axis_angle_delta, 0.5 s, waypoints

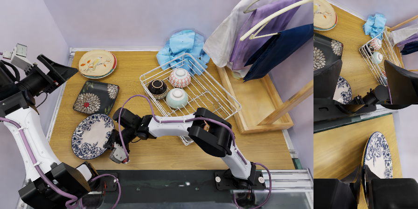R 133 251 58, -45 74 -49, 29 65 71, 7. L 315 351 327, 88 -39 -26, -11 -72 69, 86. Camera -111 42 853, 49 -1 -87, -1 -100 0

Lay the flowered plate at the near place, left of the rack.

right position: -0.4 2.0 0.1; rotation: 0.87 -0.44 0.22 7.4; gripper: 0.0
left position: 0.1 0.0 0.1; rotation: -0.86 -0.50 -0.09 0.2; gripper: 8.6
